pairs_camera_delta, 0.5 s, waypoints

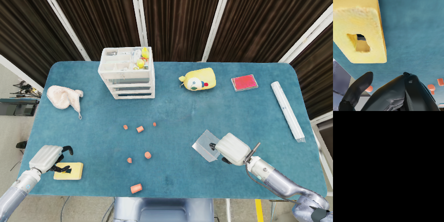R 209 171 714, -38 58 73, -69 -70 20, 42, tips -27 95 114, -44 130 134, -38 81 81, -50 80 68, -57 81 48. L -413 209 762, 57 35 74, 8 -92 38, 43, tips 16 90 121, 35 126 143, 32 78 86, 43 79 71, 57 78 60. Camera 858, 0 -36 -93

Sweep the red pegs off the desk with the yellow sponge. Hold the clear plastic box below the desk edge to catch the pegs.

R: position x=+4 y=+11 z=+15 rotation rx=-0.7 ry=-1.7 rz=+1.2 grip=-2 thumb thumb_x=+0 thumb_y=+0 thumb_z=+0 index index_x=+0 index_y=+0 index_z=+0 | L: position x=-12 y=+11 z=+4 rotation rx=-0.1 ry=-0.1 rz=+0.6 grip=-3
